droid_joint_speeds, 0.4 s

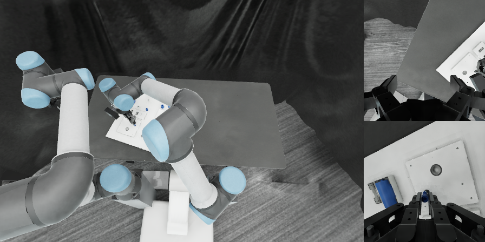R joints -136 -56 85 -103 -93 -98, 351 259 57, -18 -23 -96, 58 76 -29, 11. L joints -161 -104 113 -98 -90 -6, 320 500 274, 0 0 -100, 42 -91 0, 85. Camera -164 -27 1056, 46 0 -89, 2 -100 1

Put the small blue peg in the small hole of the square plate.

[0.00, 0.00, 0.01, -0.02, 0.00, 0.00, 1.00, 0.00, 0.00, 0.00, 0.00, 0.00, 0.00, 0.00]
